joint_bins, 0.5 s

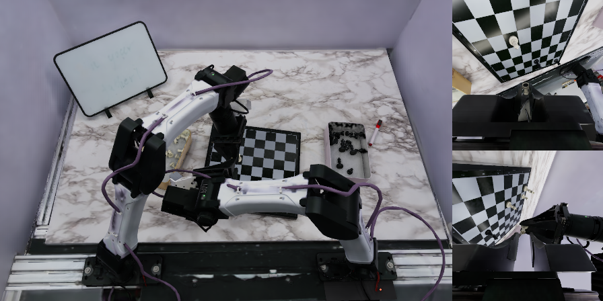R joints 77 117 86 -50 61 -25, 236 22 130, 86 -14 -49, 51 18 84, 29. L joints -37 123 110 -74 22 -22, 269 12 117, -19 -31 -93, -23 -91 35, 17. Camera -169 45 953, 48 -1 -88, -2 -100 1

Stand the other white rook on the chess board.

129 127 128 127 130 129 70 128 129 129 128 128 128 0
